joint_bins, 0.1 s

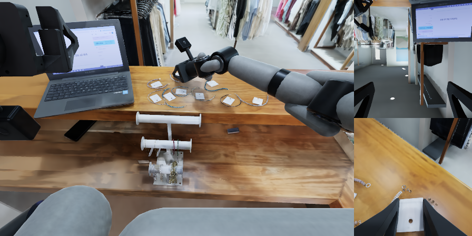R joints -52 13 -49 -71 51 30 -3, 683 60 218, 62 56 -55, 67 -74 0, 28. L joints 37 68 128 -140 6 -67 -67, 319 257 487, 93 0 -37, -1 100 -1, 89. Torso joints 699. Base. Camera 66 61 590, 70 0 -71, 0 -100 0

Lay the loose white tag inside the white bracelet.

128 128 128 128 128 128 128 68 128 128 128 128 128 128 128 252 128 128 128 128
